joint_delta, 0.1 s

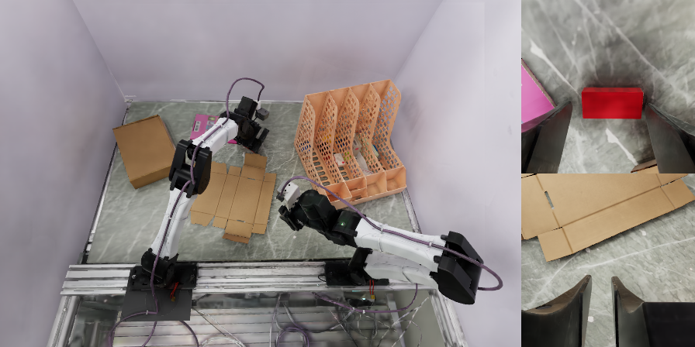R joints 55 58 26 -6 4 -2, 178 -74 90, 52 61 -60, 80 -60 8, 22. L joints -27 144 123 -39 4 9, 512 39 18, 42 -30 -86, -59 -81 0, 79. Camera -183 45 949, 51 -5 -86, -2 -100 4

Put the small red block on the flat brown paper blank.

R354577458662276416486 L497501506503499491499
